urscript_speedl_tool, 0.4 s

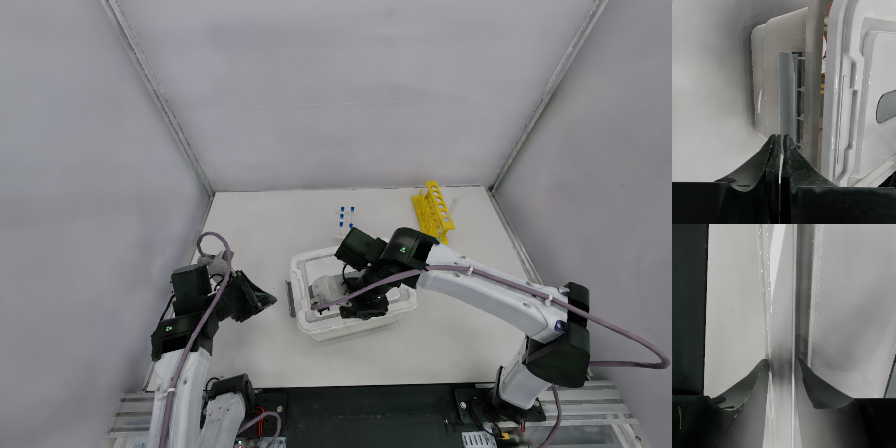R 51 611 239, -37 92 -10, -23 1 97, 16. L -173 624 285, 40 61 69, 73 -66 17, 0. Camera 802, -1 77 63, 100 2 0

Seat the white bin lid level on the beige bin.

speedl(in_tool([-0.002, -0.001, 0.003, 0.00, 0.01, -0.01]), a=5) # right
rq_move(255) # right
speedl(in_tool([0.000, 0.000, 0.000, 0.00, 0.00, 0.00]), a=5) # left
rq_move(255) # left
